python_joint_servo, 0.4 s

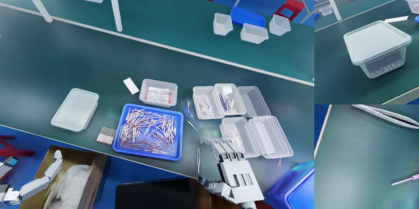R joints 80 -96 30 95 -91 -60 -97, 304 -207 54, -2 13 -99, -82 57 9, 121, tips -102 -40 148, -151 -184 137, -122 -201 135, -93 -219 133. L joints -94 -52 -122 92 -102 -129 -27, 391 472 107, 94 -1 -35, -1 -100 1, 107, tips -104 45 145, -136 173 142, -106 187 141, -75 199 139. Camera 348 62 631, 41 -12 -90, -9 -99 10
right.servo_j([1.394, -1.673, 0.527, 1.659, -1.584, -1.051, -1.691])
right.gripper.move(0.121)
right.move_thumb(-0.102, -0.040, 0.148)
right.move_index(-0.151, -0.184, 0.137)
right.move_middle(-0.122, -0.201, 0.135)
right.move_ring(-0.093, -0.219, 0.133)
left.servo_j([-1.645, -0.906, -2.134, 1.605, -1.780, -2.251, -0.477])
left.gripper.move(0.107)
left.move_thumb(-0.104, 0.045, 0.145)
left.move_index(-0.136, 0.173, 0.142)
left.move_middle(-0.106, 0.187, 0.141)
left.move_ring(-0.075, 0.199, 0.139)

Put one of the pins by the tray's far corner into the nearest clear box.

right.servo_j([1.287, -1.615, 0.747, 1.787, -1.500, -0.648, -1.696])
right.gripper.move(0.125)
right.move_thumb(-0.102, -0.041, 0.148)
right.move_index(-0.151, -0.183, 0.137)
right.move_middle(-0.121, -0.200, 0.135)
right.move_ring(-0.093, -0.218, 0.133)
left.gripper.move(0.109)
left.move_thumb(-0.103, 0.046, 0.145)
